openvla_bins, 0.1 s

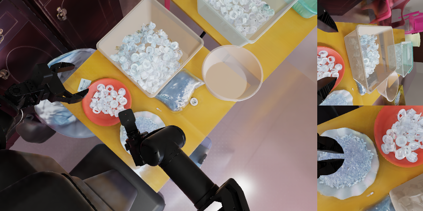R -76 128 1013, -8 -1 100, 92 -38 7, 12. L -261 -97 910, 68 -32 66, 53 83 -14, 94. Camera 1071, 0 -18 -98

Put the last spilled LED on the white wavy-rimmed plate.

135 118 126 133 120 113 62 128 128 128 128 128 128 255
